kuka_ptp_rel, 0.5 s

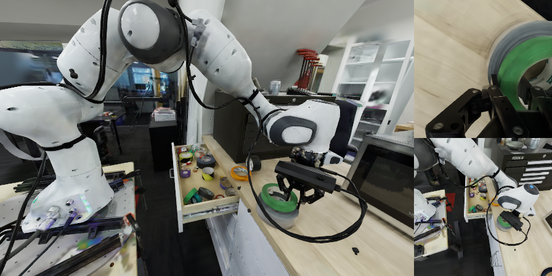R joints -26 46 -4 -85 5 134 -52, 629 -348 80, 2 -1 -100, -34 94 -1, 26. Camera 177 -538 457, 44 82 -36, 89 -46 3

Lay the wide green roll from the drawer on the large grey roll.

PTP_REL {A1 0.06, A2 0.87, A3 -0.19, A4 0.64, A5 0.24, A6 -0.21, A7 -0.24}
GRIP(0.0)
